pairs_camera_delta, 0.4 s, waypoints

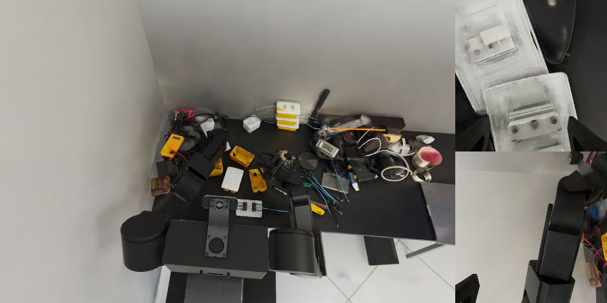R 129 32 1129, -77 -55 31, 1 48 88, 99. L -52 -75 1448, -7 2 100, 99 -12 7, 65. Camera 1221, 1 -53 -85

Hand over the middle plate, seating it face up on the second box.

R: position x=-15 y=-72 z=+90 rotation rx=-2.7 ry=-5.9 rz=-8.5 grip=+1 | L: position x=+7 y=+3 z=+2 rotation rx=-0.5 ry=+0.4 rz=-0.2 grip=+1
